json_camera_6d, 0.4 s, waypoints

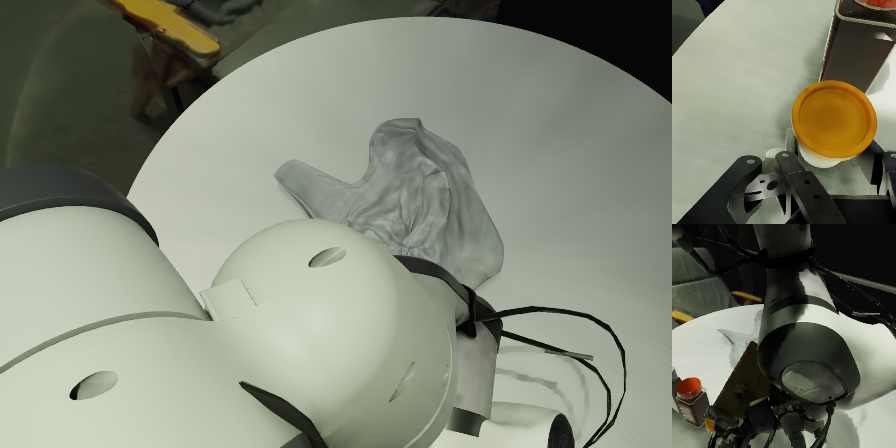R -31 258 837, -67 16 72, 34 -80 49, 42. Camera 873, 0 -52 -85
{"arm": {"position": [-0.031, 0.258, 0.837], "rotation": [-0.661, -0.572, -0.487, 0.336, -0.805, 0.489], "gripper": 0.042}}

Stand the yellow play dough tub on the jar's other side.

{"arm": {"position": [-0.031, 0.259, 0.837], "rotation": [-0.664, -0.570, -0.483, 0.335, -0.805, 0.490], "gripper": 0.008}}
